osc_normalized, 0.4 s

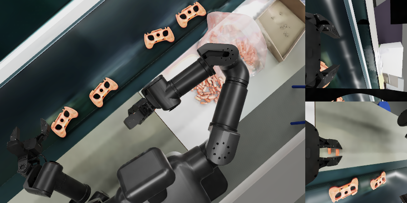R 245 -36 32, -4 42 -90, 99 13 1, 30. L 480 359 111, 78 -17 -60, -23 -97 -3, 108. Camera 211 -120 1350, 4 -2 -100, -54 -84 0

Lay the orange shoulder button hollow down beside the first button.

[-0.003, -0.010, 0.007, 0.457, 0.062, 0.007, 0.56, 0.000, 0.000, 0.000, 0.000, 0.000, 0.000, -1.00]
